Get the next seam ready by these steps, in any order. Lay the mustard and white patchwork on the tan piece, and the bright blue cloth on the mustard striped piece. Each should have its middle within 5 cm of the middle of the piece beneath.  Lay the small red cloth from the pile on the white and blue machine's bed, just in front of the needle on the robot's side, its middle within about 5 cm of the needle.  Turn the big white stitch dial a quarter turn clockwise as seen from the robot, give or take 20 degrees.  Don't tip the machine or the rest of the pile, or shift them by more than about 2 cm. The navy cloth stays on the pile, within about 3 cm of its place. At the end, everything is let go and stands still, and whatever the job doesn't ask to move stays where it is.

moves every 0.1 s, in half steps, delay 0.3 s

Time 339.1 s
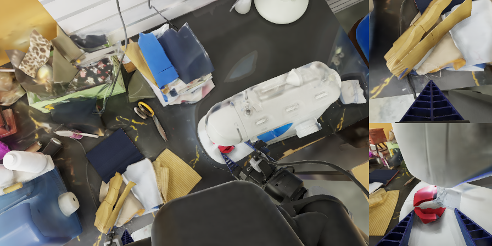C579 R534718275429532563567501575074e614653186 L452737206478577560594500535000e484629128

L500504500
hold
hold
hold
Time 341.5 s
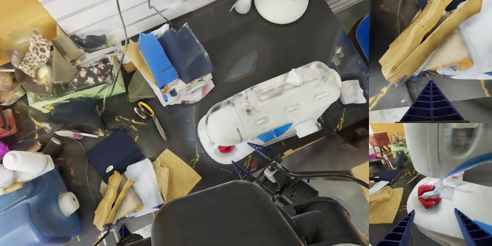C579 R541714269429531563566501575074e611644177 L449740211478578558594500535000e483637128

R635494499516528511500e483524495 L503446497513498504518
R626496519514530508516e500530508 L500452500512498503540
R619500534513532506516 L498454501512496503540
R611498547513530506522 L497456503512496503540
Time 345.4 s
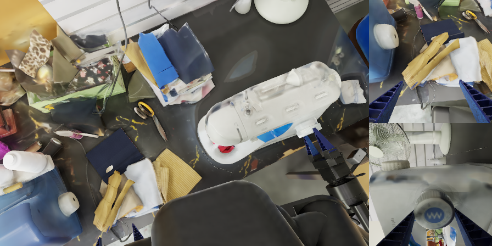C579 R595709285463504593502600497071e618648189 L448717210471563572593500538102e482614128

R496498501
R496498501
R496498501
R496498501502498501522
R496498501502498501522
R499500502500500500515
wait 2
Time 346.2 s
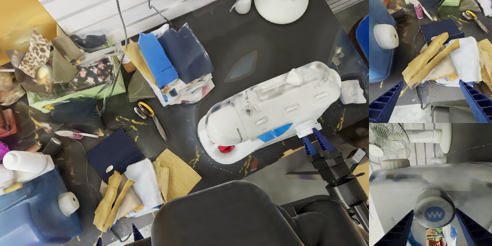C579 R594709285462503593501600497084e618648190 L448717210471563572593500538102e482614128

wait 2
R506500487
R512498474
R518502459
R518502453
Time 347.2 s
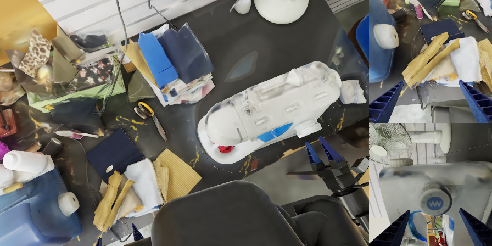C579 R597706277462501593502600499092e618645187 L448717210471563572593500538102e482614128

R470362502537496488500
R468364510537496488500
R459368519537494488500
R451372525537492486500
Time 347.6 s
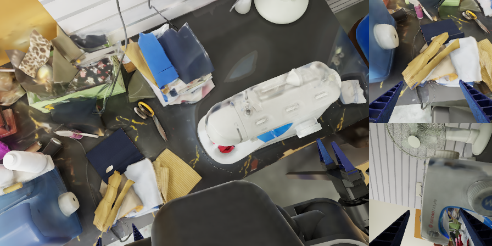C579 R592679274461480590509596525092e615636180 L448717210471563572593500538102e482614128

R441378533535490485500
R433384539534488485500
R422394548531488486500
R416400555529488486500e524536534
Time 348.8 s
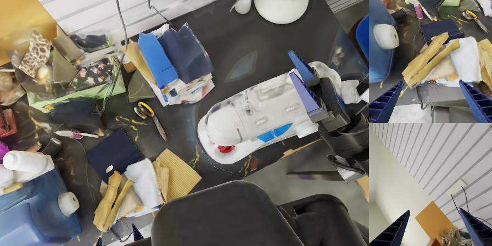C579 R547622306435455561525562574092e626645205 L448717210471563572593500538102e482614128

R390546564482486476496
R396558564476488476500
R401570561472492473500
R404576558471494469500
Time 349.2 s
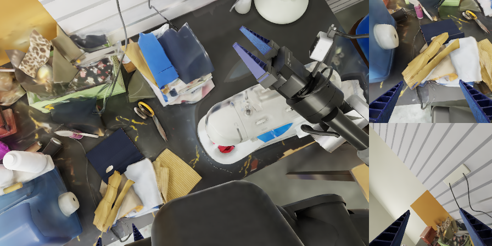C579 R525625319424468557528563572092e628649231 L448717210471563572593500538102e482614128

R402582545469494462500
R400586536469494456500
R412586523475494449500
R424588518479494444500
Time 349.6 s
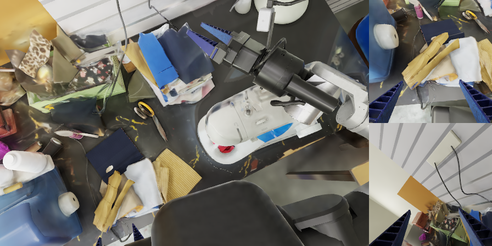C579 R502642333417501555539571558089e619642260 L448717210471563572593500538102e482614128

R444578513481494443500
R461570512484494441500
R475562507488494440495
R481558501488492440495
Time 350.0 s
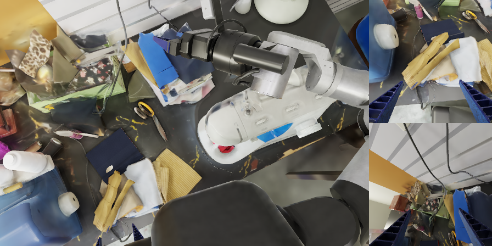C579 R487659337422538549561564547089e604632279 L448717210471563572593500538102e482614128

R487554494488492440500
R492550491488494440500
R492548483488494440500
R493546479489498438500
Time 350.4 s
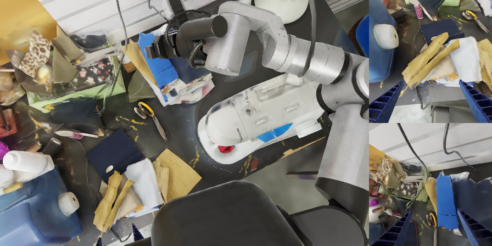C579 R481674337444573539581537545085e581626291 L448717210471563572593500538102e482614128

R495550476495504438500
R496552472499508439500
R500530485500504465500
R502506501503504490500
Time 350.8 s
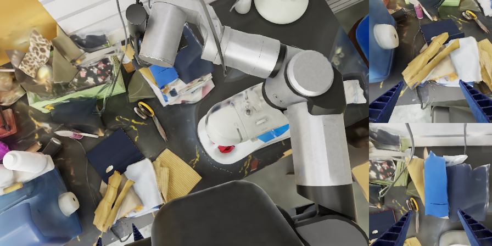C579 R479687332487595529588498547084e548622291 L448717210471563572593500538102e482614128

R508496509
hold
hold
hold
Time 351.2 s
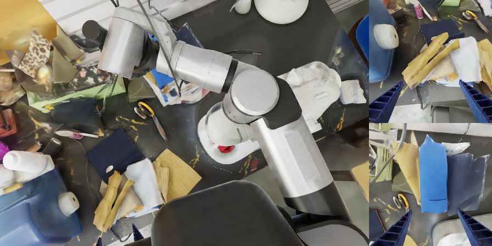C579 R479692330507595529587480545084e529623285 L448717210471563572593500538102e482614128

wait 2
R500524508
R501546517
R507560519
R507558519498500499500
R505548512
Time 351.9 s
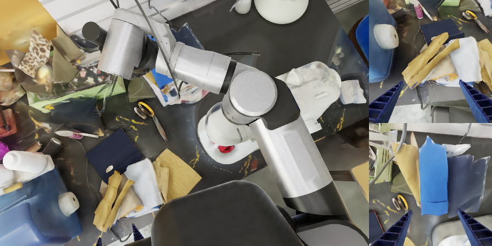C579 R479695331508595530587479545084e528624284 L448717210471563572593500538102e482614128

R505536510
R504522507
R503514503
R500506500498500499476
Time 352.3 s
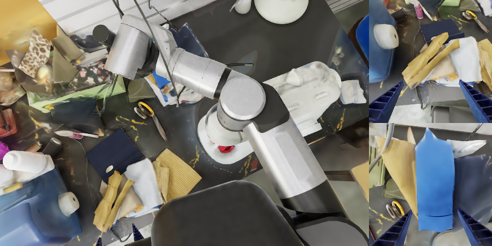C579 R480705334508595529587479546084e526630283 L448717210471563572593500538102e482614128

R500502500498500499476
R500498500500502500466
R500498500500502500476
R498496499499500502460
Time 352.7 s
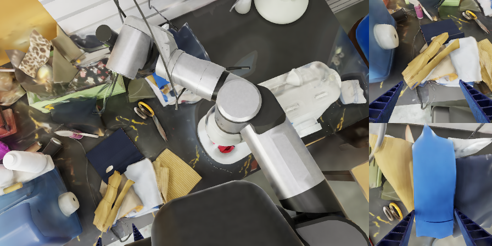C579 R480707335508595529586479546069e525631282 L448717210471563572593500538102e482614128

R498492499499500502460
R500490500500500500460
R498490499
R498492499
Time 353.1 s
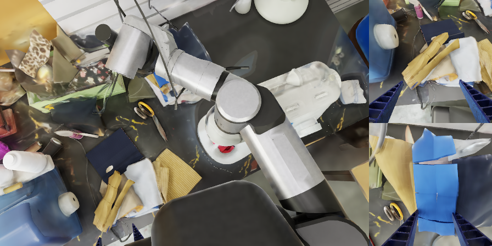C579 R480707335508595529587479545060e524631282 L448717210471563572593500538103e482614128

R498494499
hold
hold
hold
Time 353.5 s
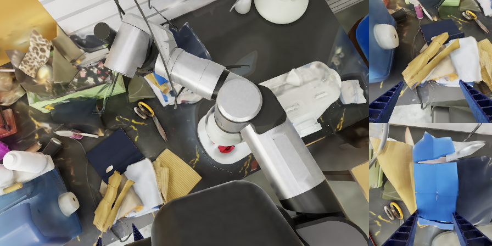C579 R480705335509595529587478545060e524630282 L448717210471563572593500538103e482614128

hold
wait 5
R501484498
R499468496
R496442491
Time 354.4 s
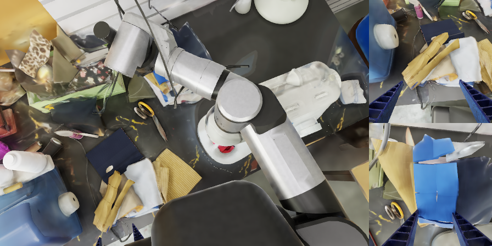C579 R480705335508595529587479545060e525629282 L448717210471563572593500538103e482614128

R495424482
R495428482
R495442482
R497470489
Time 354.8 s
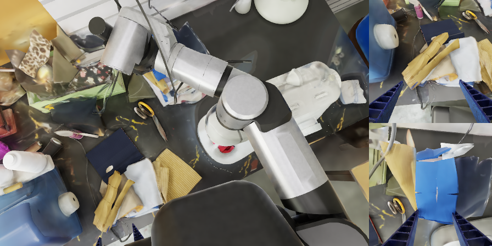C579 R480696333509595528587479545059e526626283 L448717210471563572593500538103e482614128

R497490497e504484501
Re504490501
R505496506
hold
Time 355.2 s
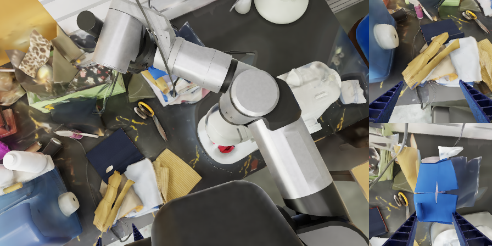C579 R479687330508596528587479545059e527620284 L448717210471563572593500538103e482614128

hold
hold
hold
hold
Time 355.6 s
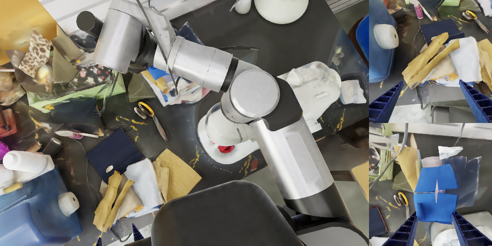C579 R479686330508595529587479545059e528619284 L448717210471563572593500538103e482614128

hold
hold
hold
hold
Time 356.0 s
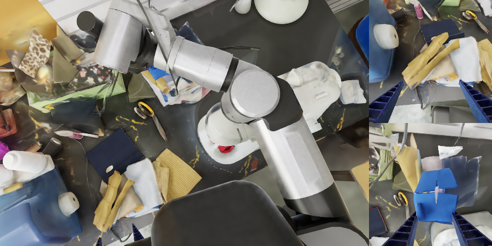C579 R480686330508595529587479545059e528619284 L448717210471563572593500538103e482614128

hold
hold
hold
hold
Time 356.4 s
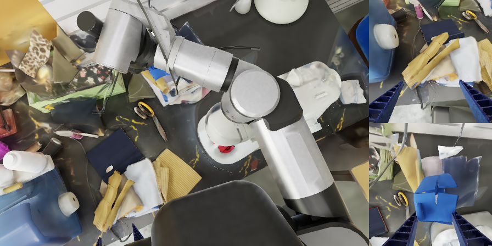C579 R480686330508595529587479545059e528619284 L448717210471563572593500538103e482614128

hold
hold
hold
hold
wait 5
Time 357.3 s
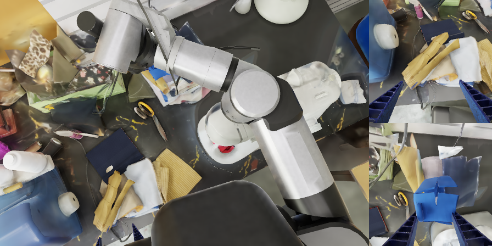C579 R480686330508595529587479545059e528619284 L448717210471563572593500538103e482614128

hold
hold
hold
hold
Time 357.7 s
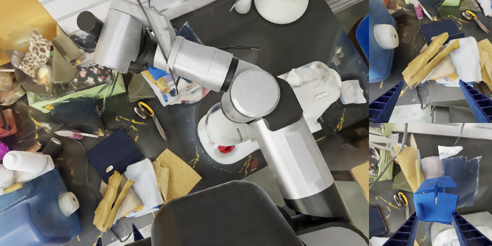C579 R480686330508595529587479545058e528619284 L448717210471563572593500538103e482614128

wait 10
R498500499e502500501
R491500495501502504490e504498501
R481500488504504507490e507494504
R473498480504504509490e509492505
R467498470503502511490e509490505
R467500461502506513490e515486506
R469506449502506513490e517484507
R472512438501506513490e517484507
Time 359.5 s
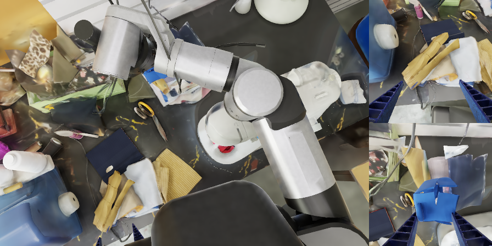C579 R475687327503595530589484541058e529618285 L448717210471563572593500538103e482614128

R482518426495508511490e519484506
R493522417493510510490e521482506
R503526411491512510490e523480507
R516530403486514506490e523482507
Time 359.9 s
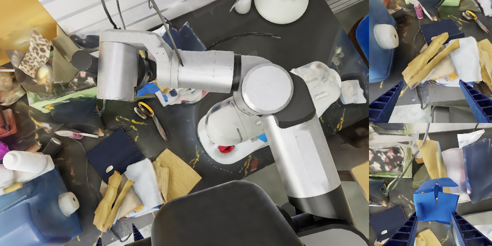C579 R469688315496595530593493535058e533615286 L448717210471563572593500538103e482614128

R529532400484516504490e524482505
R539532401485516502490e524482505
R549530404484516497490e522484504
R555528410483516495490e520486504
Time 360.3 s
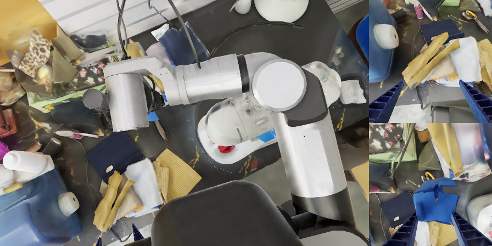C579 R470694296492597522597503523058e537611287 L448717210471563572593500538103e482614128

R555524418485514496490e518486503
R553520430487514494490e516488501
R546514442490512493490e510490501
R534510460493508496490e508494500
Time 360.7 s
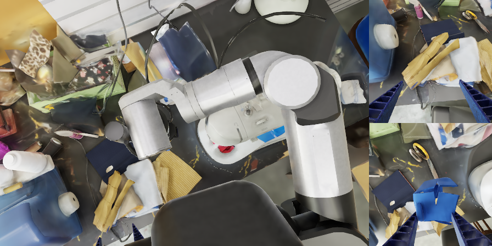C579 R480700276495599511600504509058e542608288 L448717210471563572593500538103e482614128

R519506476496504499490e506496500
R509502492e502498501
hold
hold
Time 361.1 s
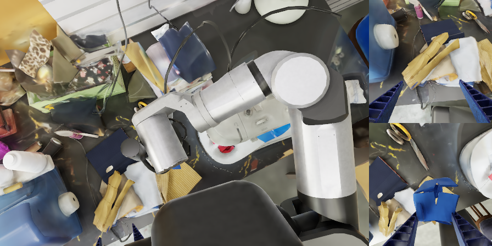C579 R488703266499600504600501501058e544606288 L448717210471563572593500538103e482614128

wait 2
R501542488
R501584475502500499490
R507586454
R504566449503498497490
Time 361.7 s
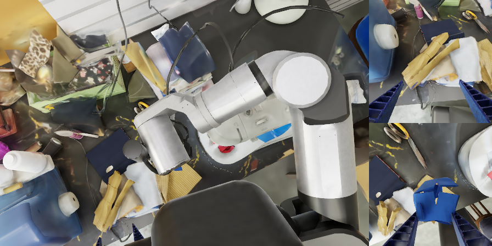C579 R488704265499600504600501500058e544607288 L448717210471563572593500538103e482614128

R503552445
R505548441
R504546443502500501490
R503546440
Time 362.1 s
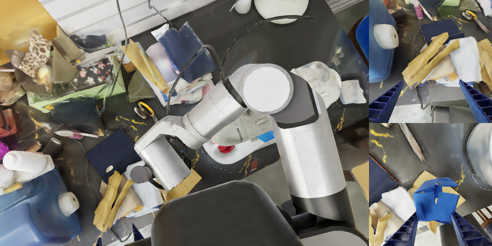C579 R489720257500600507600500500057e535614287 L448717210471563572593500538103e482614128

R504544449e470554487
R504542457501498498490e480560490
R501534475
R499528489
